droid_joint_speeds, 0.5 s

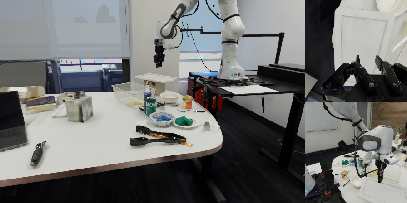R joints -13 17 -17 -132 7 151 11, 463 -275 249, 3 -3 -100, 74 68 0, 44. Camera 854 1323 476, -20 -93 -31, -98 21 0

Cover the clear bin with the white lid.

[-0.01, 0.03, 0.00, 0.04, -0.01, -0.02, 0.03, 0.50]
